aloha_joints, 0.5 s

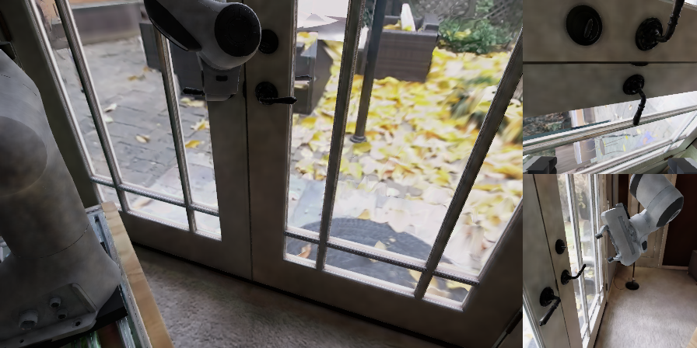R joints 1 -21 11 -158 95 120 9, 382 214 331, 22 90 -37, -21 -33 -92, 78. Camera 81 -498 560, 42 69 -59, 85 -52 -1
[0.015, -0.364, 0.195, -2.761, 1.664, 2.087, 0.156, 1.00]

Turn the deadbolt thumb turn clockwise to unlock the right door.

[0.023, -0.208, 0.249, -2.729, 2.233, 2.063, -0.090, 1.00]
